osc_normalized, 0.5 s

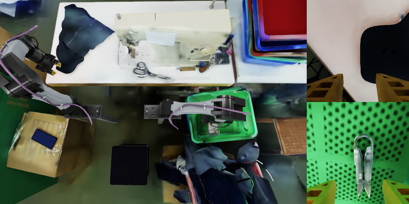R -23 -571 -213, 2 -17 -99, -11 98 -17, 46. L 240 385 64, 0 -2 -100, 91 -42 1, 33. Camera -122 -199 873, 20 2 -98, 1 -100 -2

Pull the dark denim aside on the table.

[0.000, -0.021, 0.002, -0.023, -0.004, -0.001, 0.00, -0.001, -0.001, -0.007, -0.001, -0.001, -0.004, 0.30]
